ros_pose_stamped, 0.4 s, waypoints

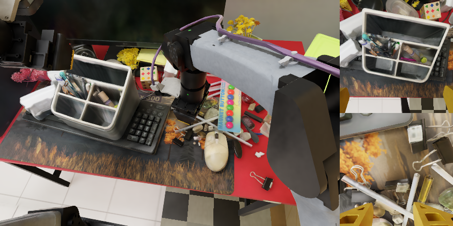R 341 27 54, -2 4 -100, 95 -30 -3, 35. L 273 300 296, 45 2 -89, 2 -100 -1, 93. Camera 42 4 542, 51 14 -85, 16 -99 -7
right_pose: {position: {x: 0.3405, y: 0.0273, z: 0.0543}, orientation: {x: -0.808, y: -0.589, z: -0.005, w: 0.020}}
right_gripper: {position: 0.0352}
left_pose: {position: {x: 0.2734, y: 0.3001, z: 0.2958}, orientation: {x: -0.973, y: -0.011, z: -0.231, w: 0.006}}
left_gripper: {position: 0.0930}

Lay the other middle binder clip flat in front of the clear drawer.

right_pose: {position: {x: 0.3439, y: 0.0319, z: 0.0523}, orientation: {x: -0.806, y: -0.592, z: -0.015, w: 0.015}}
right_gripper: {position: 0.0357}
left_pose: {position: {x: 0.2733, y: 0.3000, z: 0.2959}, orientation: {x: -0.973, y: -0.011, z: -0.231, w: 0.006}}
